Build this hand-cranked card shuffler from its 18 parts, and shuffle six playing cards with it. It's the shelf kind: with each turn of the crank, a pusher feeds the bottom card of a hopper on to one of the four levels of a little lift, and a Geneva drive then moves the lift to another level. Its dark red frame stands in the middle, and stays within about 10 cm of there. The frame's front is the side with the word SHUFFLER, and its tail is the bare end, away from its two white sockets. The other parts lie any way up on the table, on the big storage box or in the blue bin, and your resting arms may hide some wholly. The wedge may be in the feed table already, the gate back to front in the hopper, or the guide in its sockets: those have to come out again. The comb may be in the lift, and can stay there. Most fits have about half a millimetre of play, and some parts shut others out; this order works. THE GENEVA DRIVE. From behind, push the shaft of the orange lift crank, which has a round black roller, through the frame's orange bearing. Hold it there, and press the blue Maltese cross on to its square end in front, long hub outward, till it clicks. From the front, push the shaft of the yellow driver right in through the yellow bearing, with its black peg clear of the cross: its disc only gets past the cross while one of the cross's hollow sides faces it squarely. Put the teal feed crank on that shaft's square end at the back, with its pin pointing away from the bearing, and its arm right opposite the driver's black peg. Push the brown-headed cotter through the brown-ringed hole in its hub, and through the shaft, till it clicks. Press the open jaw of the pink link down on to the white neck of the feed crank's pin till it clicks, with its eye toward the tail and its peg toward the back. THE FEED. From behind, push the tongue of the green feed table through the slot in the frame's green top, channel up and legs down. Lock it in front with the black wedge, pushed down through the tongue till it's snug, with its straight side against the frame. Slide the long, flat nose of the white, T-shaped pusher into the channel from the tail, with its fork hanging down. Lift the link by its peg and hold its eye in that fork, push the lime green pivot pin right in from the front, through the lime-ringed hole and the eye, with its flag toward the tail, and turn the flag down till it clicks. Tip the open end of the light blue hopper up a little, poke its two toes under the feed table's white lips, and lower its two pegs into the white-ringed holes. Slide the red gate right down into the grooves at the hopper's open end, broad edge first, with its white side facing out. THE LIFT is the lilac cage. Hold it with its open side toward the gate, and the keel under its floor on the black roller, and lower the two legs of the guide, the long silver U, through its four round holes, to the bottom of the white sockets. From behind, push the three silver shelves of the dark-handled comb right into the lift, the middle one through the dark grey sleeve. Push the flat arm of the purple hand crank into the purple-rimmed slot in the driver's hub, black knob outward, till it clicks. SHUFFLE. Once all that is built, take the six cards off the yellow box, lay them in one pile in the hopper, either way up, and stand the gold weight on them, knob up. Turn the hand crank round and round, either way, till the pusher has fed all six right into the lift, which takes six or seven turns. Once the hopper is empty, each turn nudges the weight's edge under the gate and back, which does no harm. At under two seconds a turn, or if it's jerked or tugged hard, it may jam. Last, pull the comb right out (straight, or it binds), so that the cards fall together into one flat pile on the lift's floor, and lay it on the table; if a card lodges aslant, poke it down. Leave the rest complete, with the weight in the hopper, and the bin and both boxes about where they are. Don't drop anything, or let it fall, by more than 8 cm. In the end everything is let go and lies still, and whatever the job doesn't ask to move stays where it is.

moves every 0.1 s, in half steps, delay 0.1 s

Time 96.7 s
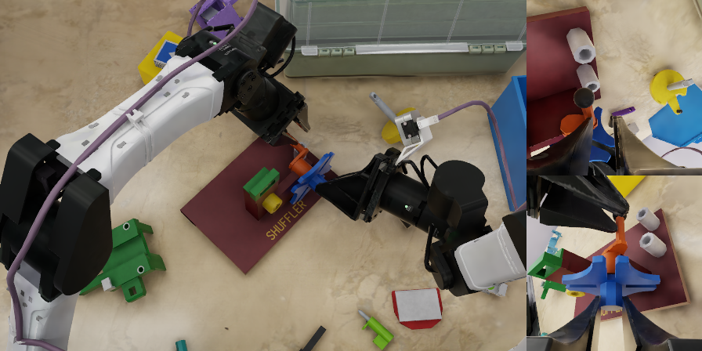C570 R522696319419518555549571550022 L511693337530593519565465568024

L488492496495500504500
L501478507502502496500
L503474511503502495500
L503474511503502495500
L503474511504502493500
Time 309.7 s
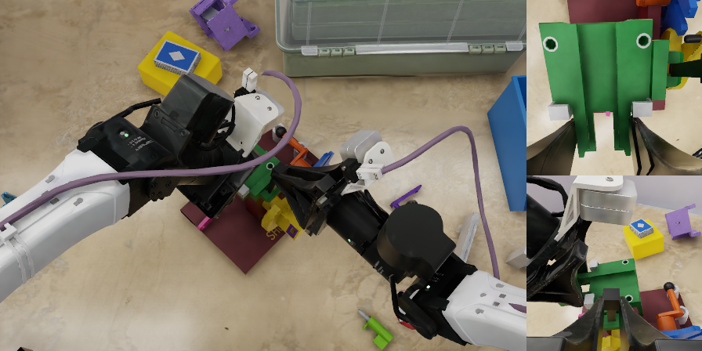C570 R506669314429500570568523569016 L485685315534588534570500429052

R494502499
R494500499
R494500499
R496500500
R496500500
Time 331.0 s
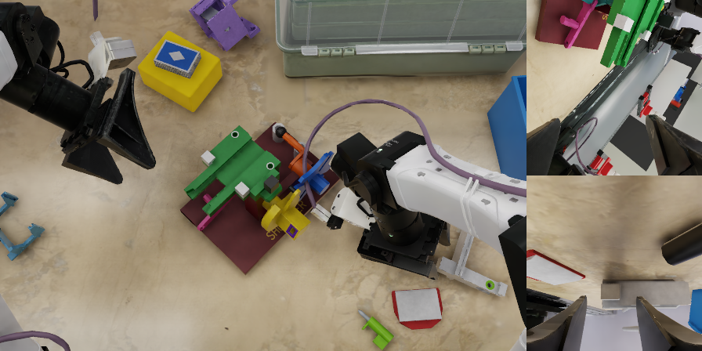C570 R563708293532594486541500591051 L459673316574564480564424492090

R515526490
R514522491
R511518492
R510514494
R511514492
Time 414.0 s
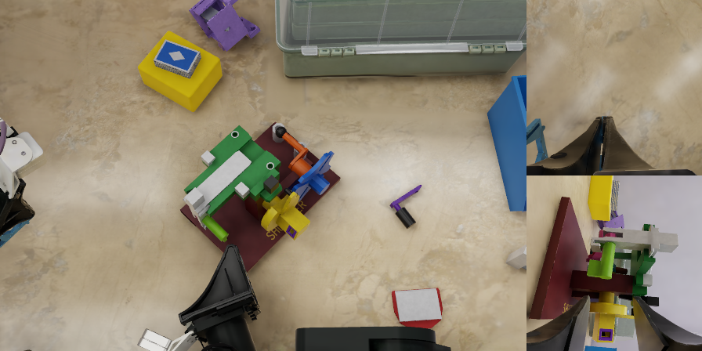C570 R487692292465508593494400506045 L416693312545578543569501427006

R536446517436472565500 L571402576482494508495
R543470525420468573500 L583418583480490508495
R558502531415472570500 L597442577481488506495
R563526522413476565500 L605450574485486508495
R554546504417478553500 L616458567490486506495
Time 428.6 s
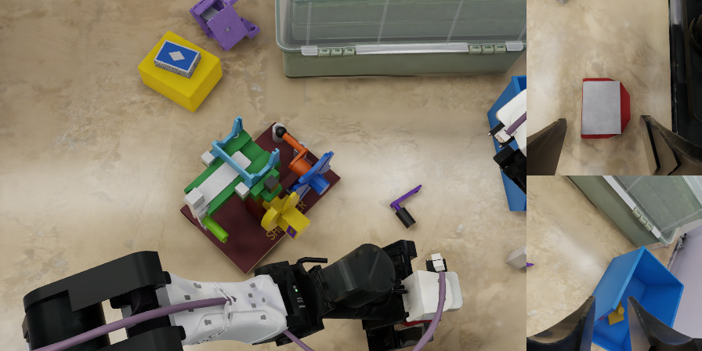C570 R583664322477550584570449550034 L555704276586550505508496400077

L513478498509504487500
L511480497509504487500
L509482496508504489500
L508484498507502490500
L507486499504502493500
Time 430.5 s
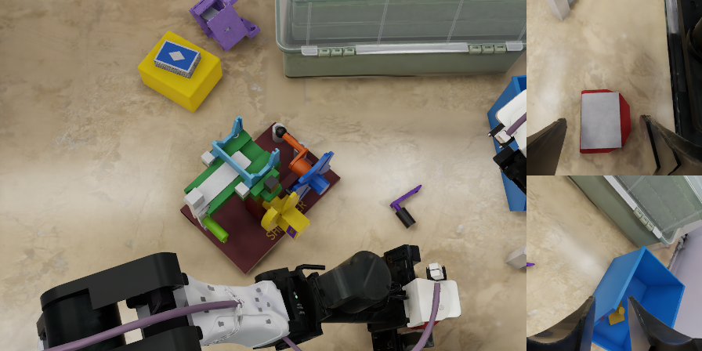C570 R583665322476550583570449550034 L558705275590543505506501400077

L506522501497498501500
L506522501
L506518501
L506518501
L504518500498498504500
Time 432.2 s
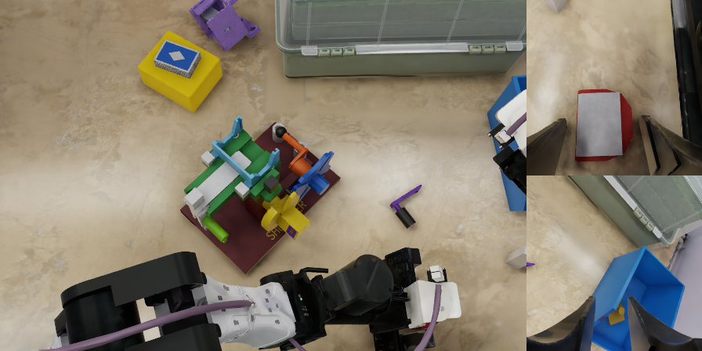C570 R583665322476550583570449550034 L559710275590544506507500400077

hold
hold
hold
hold
hold
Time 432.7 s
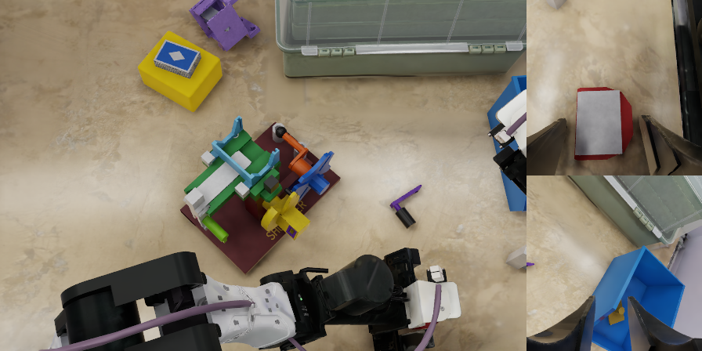C570 R583665322476550583570449550034 L559710275589545506507500400077

L502498501
L503498499
L502500501
L502502501
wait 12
L500504500
L500504500500500500460
L500504500500500500460
L497504501500500500460
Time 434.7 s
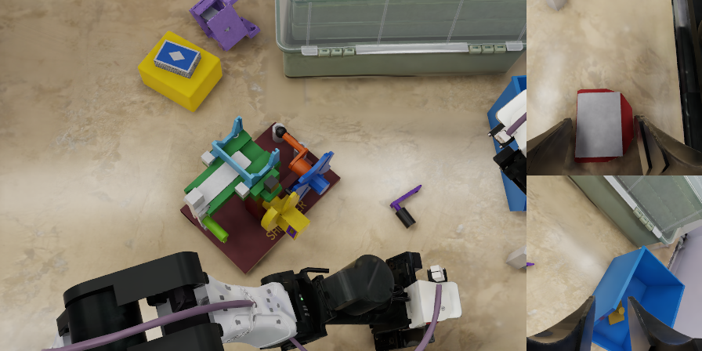C570 R583665322476550583570449550034 L559710276590544506507500400062

L497504501500500500460
L497504501500500500460
L496504500500500500460
L496504500
L496504500
L496504500
L496504500
L496504498
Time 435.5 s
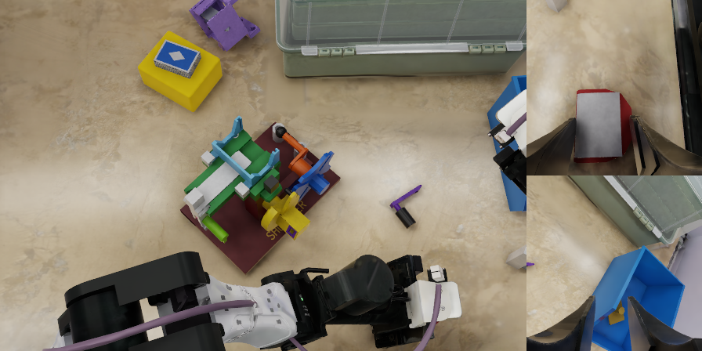C570 R583665322476550583570449550034 L560710276590544506507500400057

L496504500
L496504498
L496504500
L496504498
L496504498
L496504498
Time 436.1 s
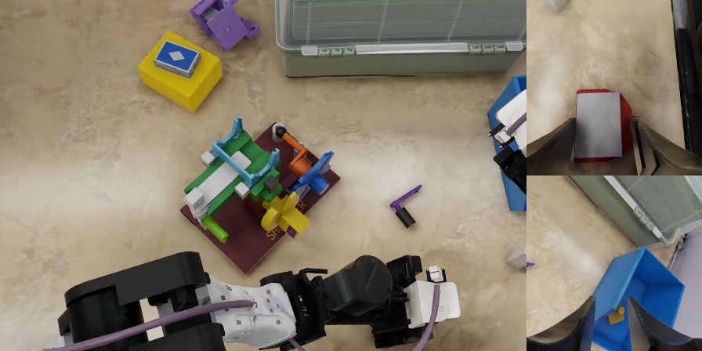C570 R583665322476550583570449550034 L559710276590543506507500400057

L496504500
L497504501
L498504499
L498504499
L498504499
L498504499
L498504499
L498504499
L498504499
L498504499
L498504499
L498504499
L497504501
L498504499
L497496501
L497486501
L494472503
L489458503
L491450504
L495444504501500494490
L502446505503500490490
L507446508505500487490
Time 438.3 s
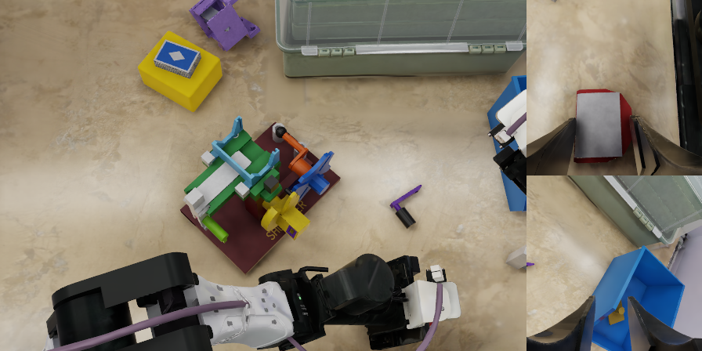C570 R583665322476550583570449550034 L557710275588548505507499400057

L510446507505500487490
L511446508505500487490
L511446508503500486490
L511446508503500486490
L513448509504500484490
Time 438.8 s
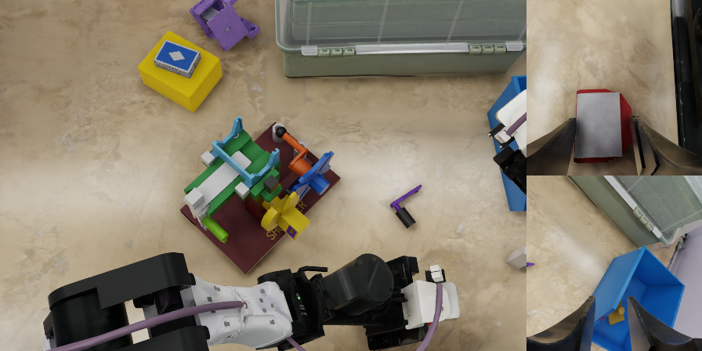C570 R583665322476550583570449550034 L556710275587549505507498400057

L515452510506500485490
L514464508505500487490
L511478506503500490490
L510488503501500494490
L506492501
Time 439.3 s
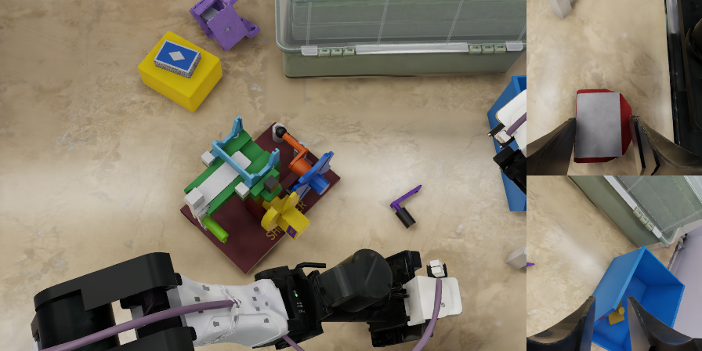C570 R583665322476550583570449550034 L557704275589545506507499400057

L504496502
hold
hold
hold
hold
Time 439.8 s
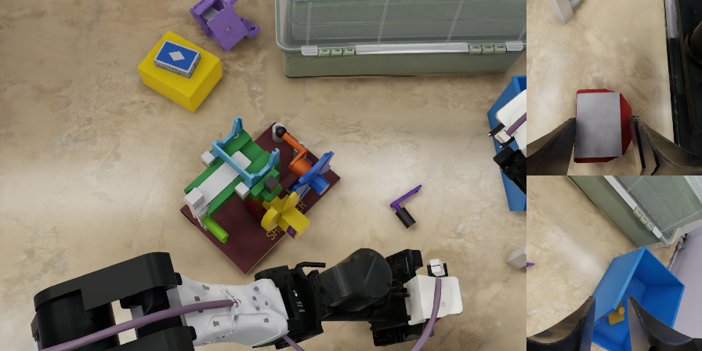C570 R583665322476550583570449550034 L558703276590543506507500400057

L494494503
L488488505496500503490
L466464518486498506490
L445442527475496509490
L419418541458490511490
L402410548445486514490
R497500501 L390414541432484516490
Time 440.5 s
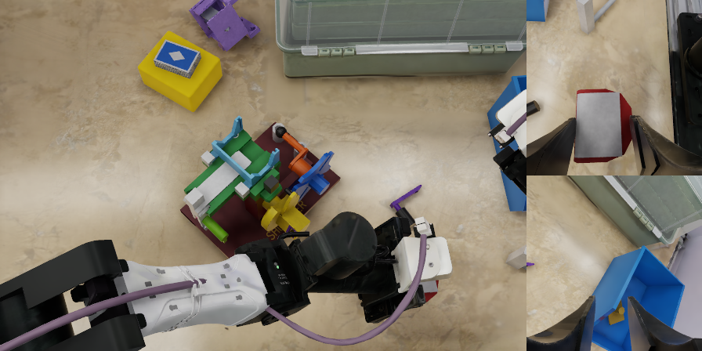C570 R583665322476550583570449550034 L552689284591541506511491401057

R496500500498498499500 L386420535426482515490
R453490491498470495500 L385418520423482513490
R411480480496444491500 L382410509422482511490
R365460460499416488500 L379404497423482504490
R335436448504398488500 L378400491425480501490
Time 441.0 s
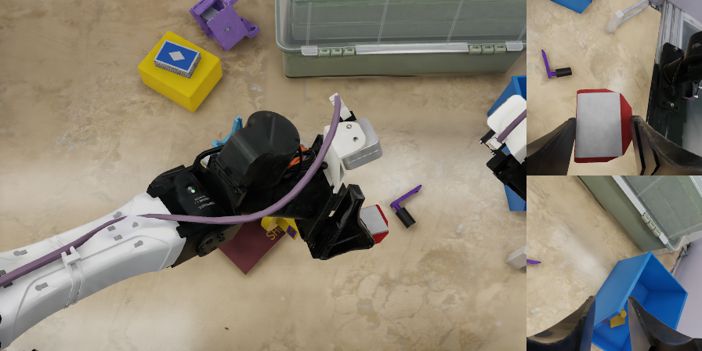C570 R578665321469552580563448558034 L530667297590542506526458413057

R331422430510392490500 L391414483435482499490
R334422416511394492500 L408426478442486498490
R344428401512398495500 L437456473454492501490
R352430391513402498500 L460480474461496504490
R362436385511408501500 L481500476471500507490
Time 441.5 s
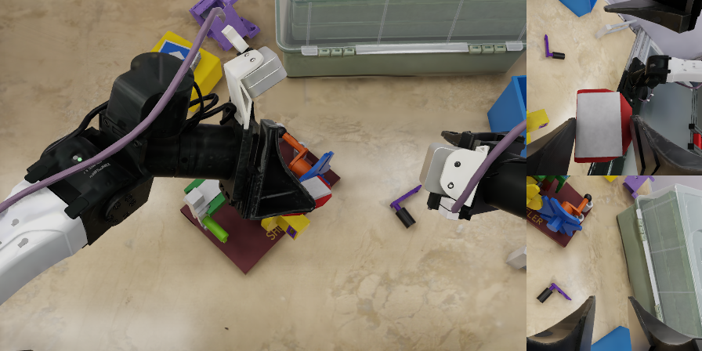C570 R549651311431550553515439578034 L512648300592537509533435431057

R366440381512412504500 L492510480477502508490
R384456399509430505500 L497510485483504507490
R401470418506448506500 L498508487486502504490
R433482446502468505500 L498508490488502505490
R453486468502482505500 L499508493491502504490
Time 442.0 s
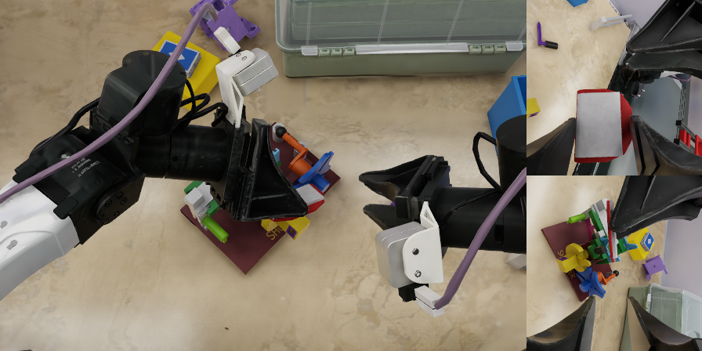C570 R525644294414547519480434572034 L510648298592539506534431436057

R477490488500494504500 L500508496494502503490
R487494491 L501508498
R493498492 L503510499
R496500491 L502510501
R495502488494498499500 L501508503
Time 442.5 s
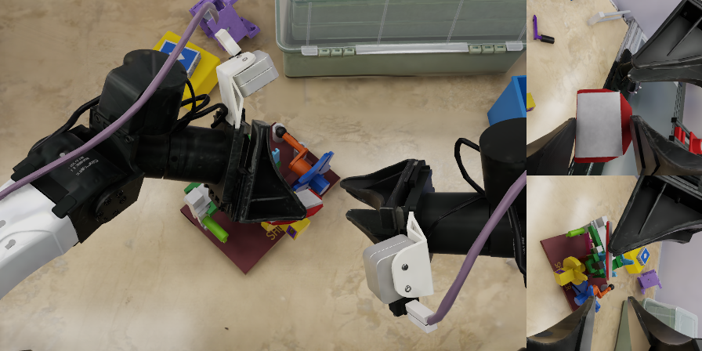C570 R521643293412544516478431569034 L510648297591540504534429438057

R495502488494498499500 L502506501
R497502489494498499500
R499502493
R500502496
R500500496
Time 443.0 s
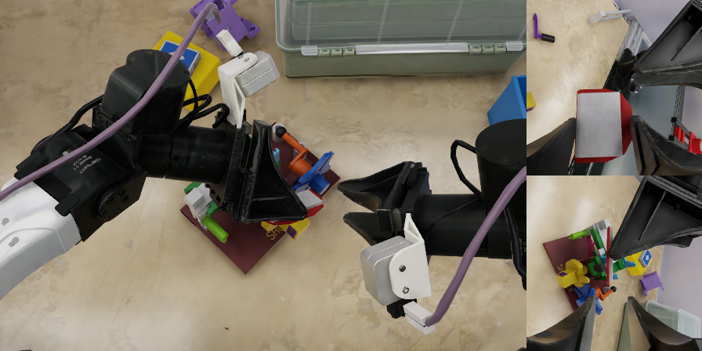C570 R520643292412545515477432570034 L510649297591541504534429439057

R502500496
R502498496
R501494498
R500494500
R500492500
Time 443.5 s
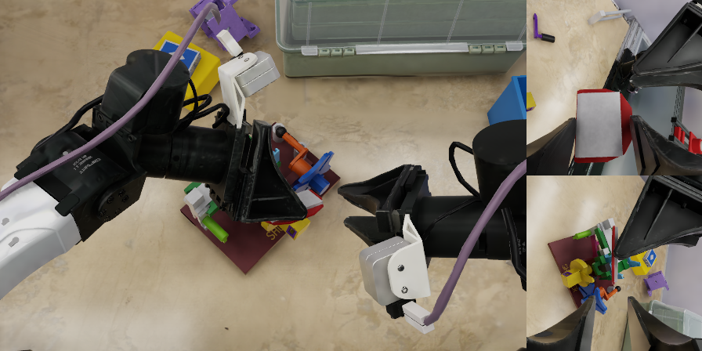C570 R521644291412546514477434571034 L510649297591541504534429439057

R499492502
R499492502
R499492502
R499496502
hold
hold
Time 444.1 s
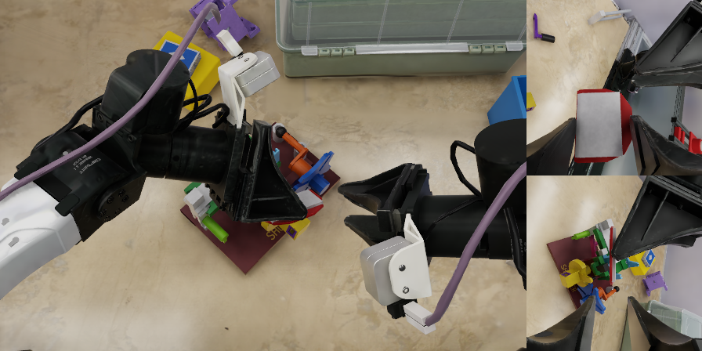C570 R521643291412546514477434571034 L510649297591541504534429439057

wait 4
R494500503
R490502506502502501500
R479506509503504504500
R469508511504504505500
R476512512503506504500
R477524513497508501500
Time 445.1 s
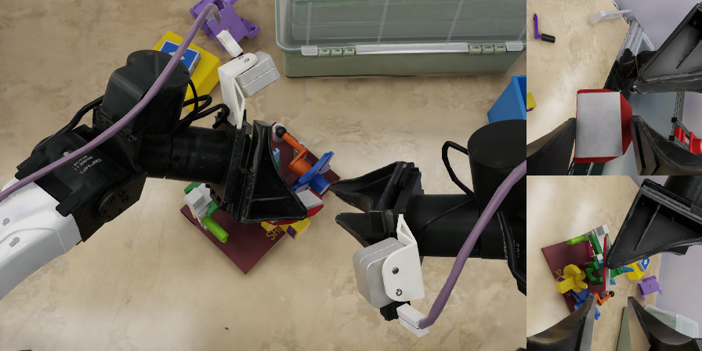C570 R517642291411543514477431569034 L510649297591541504534429439057

R482530513496508498500
R483532511496506498500
R485532508495506497500
R485532508495506497500
R484532505495504497500
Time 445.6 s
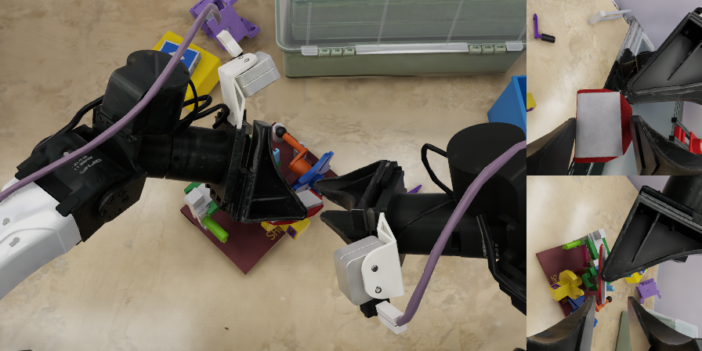C570 R514643292411543515478431569034 L510649297591541504534429439057

R486532504495504497500
R491532504495504497500
R494528503495506497500
R496526503495506497500
R499526502495504497500
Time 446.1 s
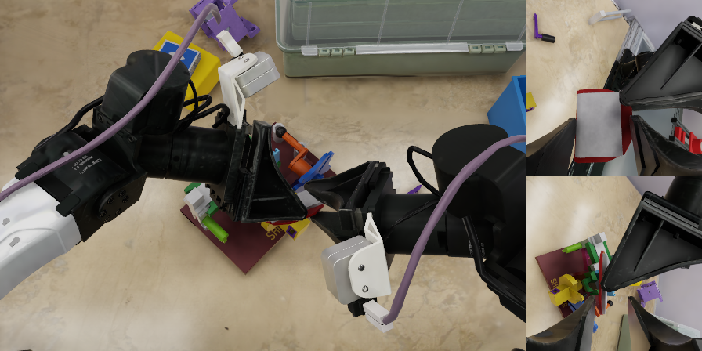C570 R512644293411543514478431569034 L510649297591541504534429439057

R501526503495504497500
R501528503496504495500
R501526503496504495500
R501524503497504496500
R499512502
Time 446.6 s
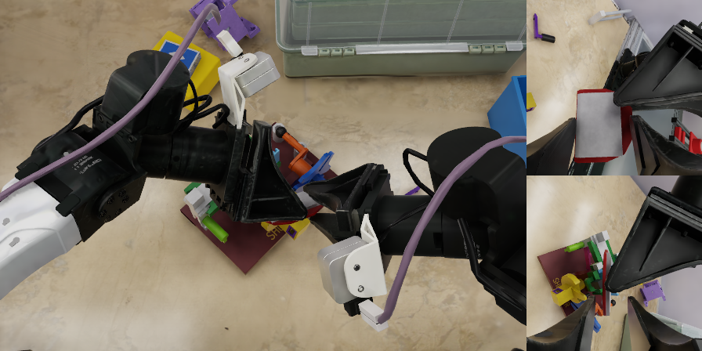C570 R512646293411544514478432570034 L510649297591541504534429439057

hold
hold
hold
hold
hold
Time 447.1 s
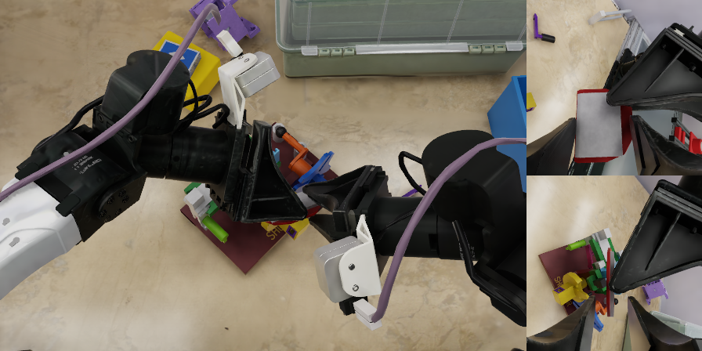C570 R511648293412545515478433571034 L510649297591541504534429439057

hold
R501498498499500502466
R501498498499500502466
R501498498500500500479
R501498498500500500494
R501498498500500500494
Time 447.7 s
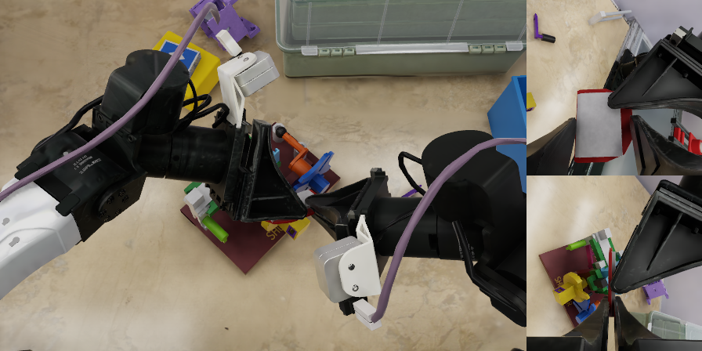C570 R511648293412545515478433571006 L510649297591541504535429439057

R501498498499500502494
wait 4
R500498500 L500500500500500500520
R500500500500500500494 L500500500500500500520
L500500500500500500519
hold
L487488507497502501500
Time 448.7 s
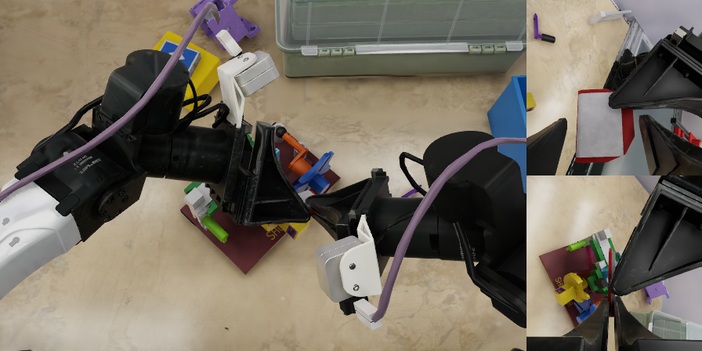C570 R512647293412544516479433571006 L510649297591541504535429439076

L475478514496504503500
L463458530496500503500
L457440547499494502500
R508502523487510495494 L440468557486454509500
R516500542473520490494 L423506559471416516500
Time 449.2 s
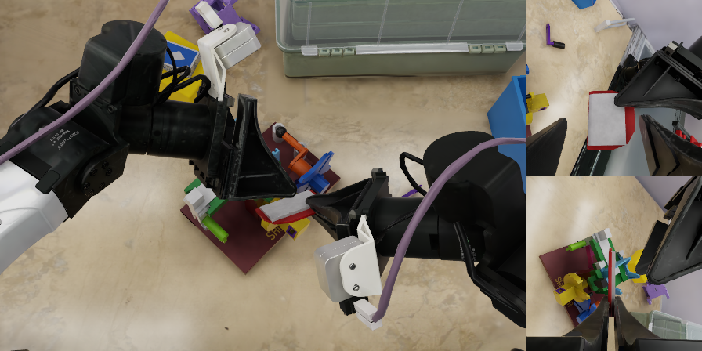C570 R512648293412544516479433571006 L505643304591541509537430439076

R516496576445550489494 L410540550462390512500
R512482601426578490494 L403546546465376502500
R498480606420594493494 L399544541473376490514
R495490604419604495494 L400536547482376479514
R487504597424610498494 L409532540491390475510
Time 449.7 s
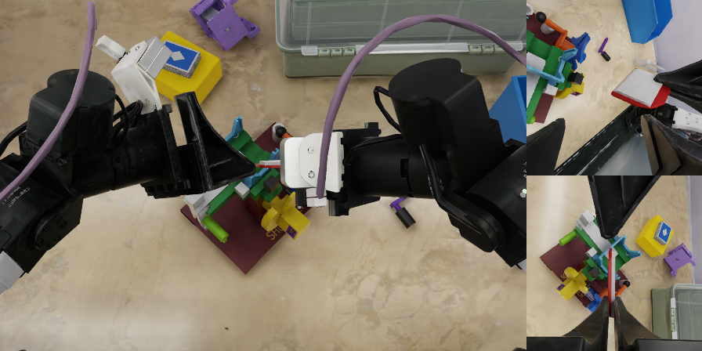C570 R510647308421556525502461592006 L488653308570552549566427483085

R478510592428614503494 L417528533494404472500
R463524582441606505494 L438514528500428475500
R448536572452598506494 L458502523502448479500
R459546551468574505494 L481490519506468485500
R471548537481554506494 L493486517506480489500
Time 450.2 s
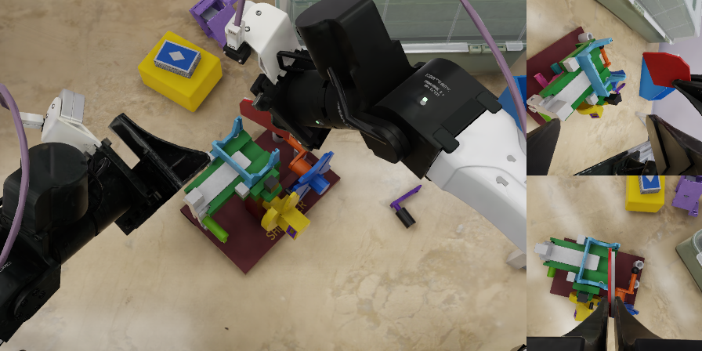C570 R502653324441570541554496584006 L475661310545550574559421517090

R491532525493536505494 L499484511504488493500
R496520520502524505494 L500486509504492493500
R497524514501514503494 L501488507503494495500
R497526510502510501494 L502488505503494495500
R498518508503506499494 L502490505502496496500
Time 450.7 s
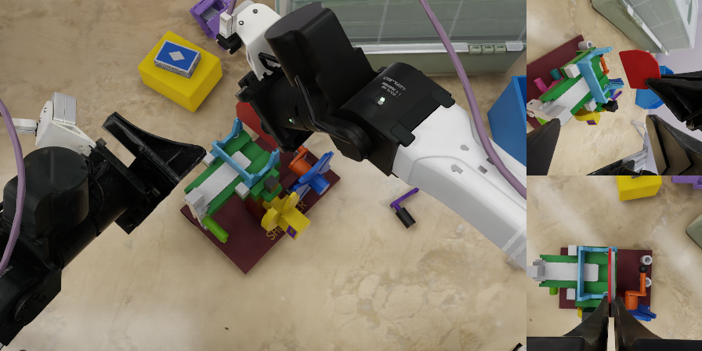C570 R501661326448573545568504573006 L474660311543548577557420519090

R497512510504506500494 L501492503
R497504510504504500494 L499494502
R497500510504504500494 L499494502
R498498508504504500494 L500496500
R498498508504504500494 L500496500
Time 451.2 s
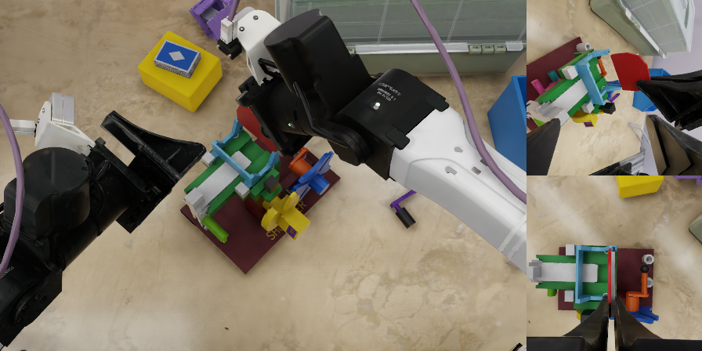C570 R501663327448573545568504573006 L474660311542547578555419519090

R498498508504504500494 L500496500
R499500506 L500496500
L500496500
L500496500
L500496500
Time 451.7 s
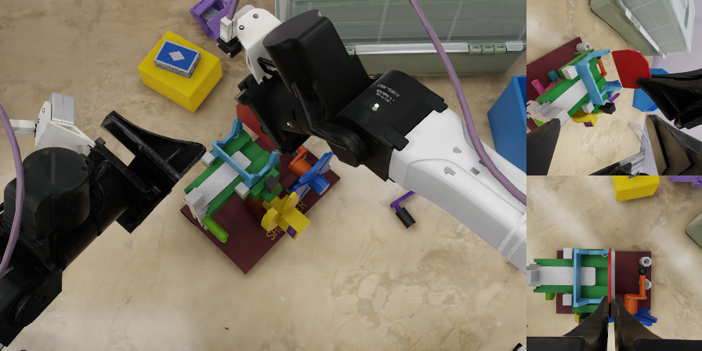C570 R501663327448572547569503572006 L474660311542547578555419519090

L500496500
L500496500
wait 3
R500502500
R500502500501500498494
R500504500
R498506499502500496494
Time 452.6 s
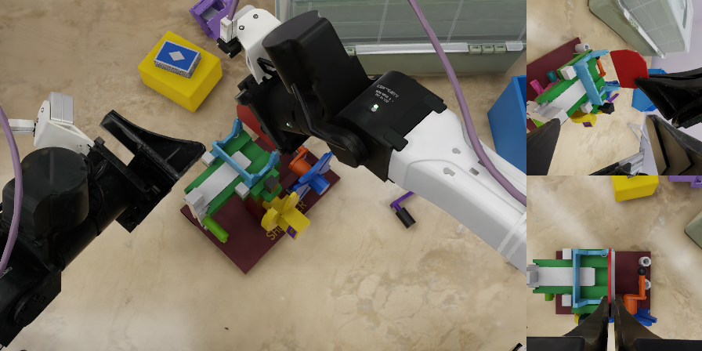C570 R501663328449572547570502572006 L474659311542547578555419519090

R500506500
R499508502
R501508503
R501510503
R501510503
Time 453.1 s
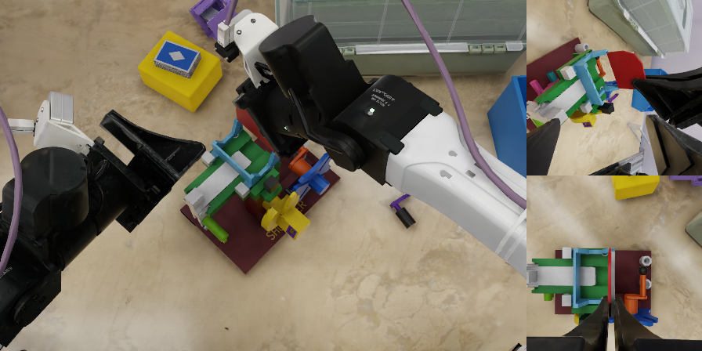C570 R500664327449572547570502572006 L474659311542547578555419519090

R502510501
R503508499
hold
hold
hold
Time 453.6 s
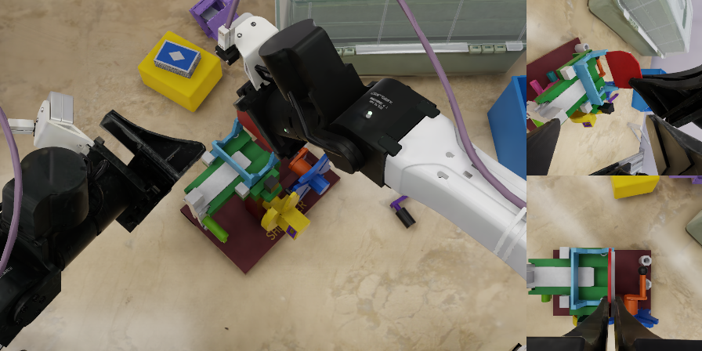C570 R501666327450572548570501571006 L474659311542547578555419519090

hold
R500502500
R500504500
R500508500
R500512500
R500514500
R500516500
R500510500
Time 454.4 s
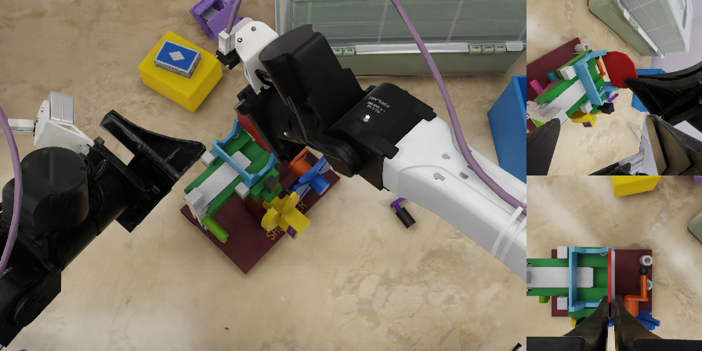C570 R501668327450572548570501571006 L474659311542547578555419519090

R500510500
R500510500
R500510500
R500510500
R499510502
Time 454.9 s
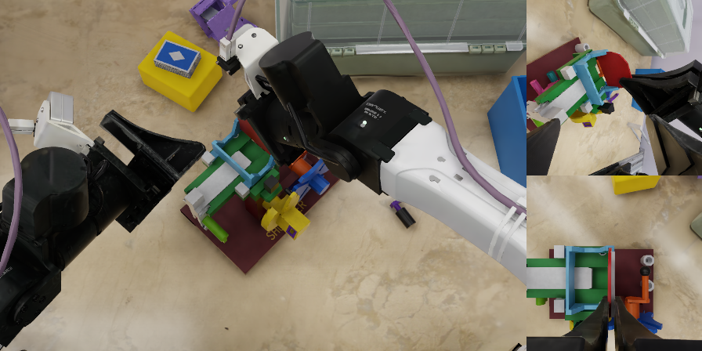C570 R501671327450572548570501571006 L474659311542547578555419519090

R500510500
R499508502
R500504500
R500504500
R502506501
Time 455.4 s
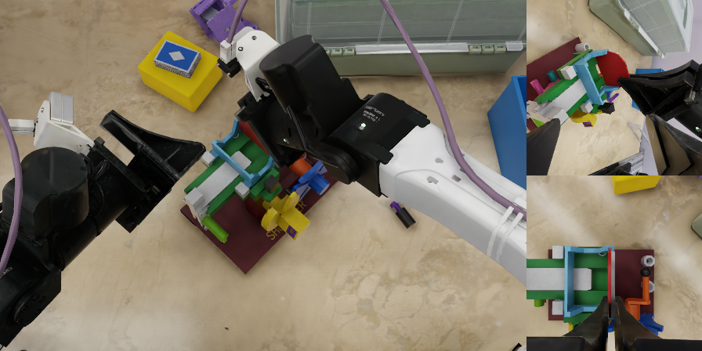C570 R500672327450572548570501571006 L474659311542547578555419519090

R502506501
R502506501
R500500500
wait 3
R499496502
R499492502502500501494
R498486504504500502494
R497478505504500505494
R497476505506500506520
R497476505506500506520
R508472493504500502518 L506496506502504501500
R521472482500500500500 L510490510501508503500
R539464464496500495500 L523474533505518507500
R556458450493500492500 L536464551507528513500
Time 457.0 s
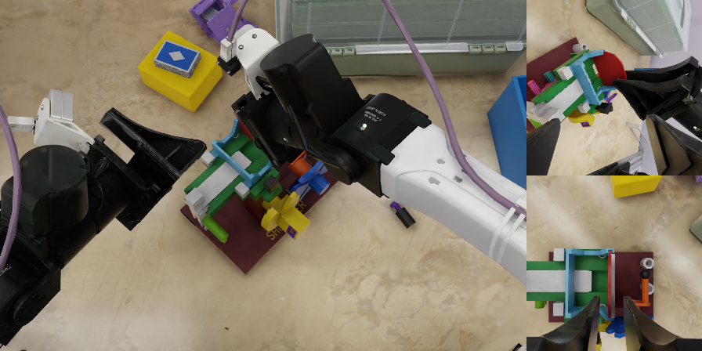C570 R501670327449571549570501571025 L475657312543546577555418518090

R593468457492500480500 L546454588511538517500
R625482469495498468500 L553450610515548519500
R662510482490498454500 L548454632522552518500
R686532491487498443500 L543466641525554518500
R696548485482496440516 L529486645527554517500
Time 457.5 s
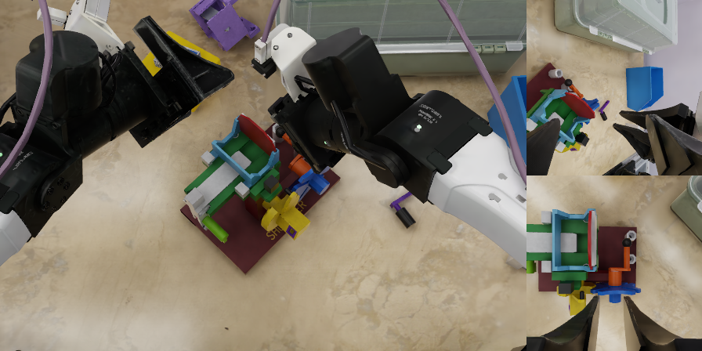C570 R516664324457576548570494572025 L483646334554545571563422501090

R696552473477492438516 L523494648530554516500
R692550459472490442512 L509512650532554512500
R688546449468488445500 L499526647535552512500
R682544434462484448500 L485548639536552510500
R677542422458482451500 L474564634538550509500
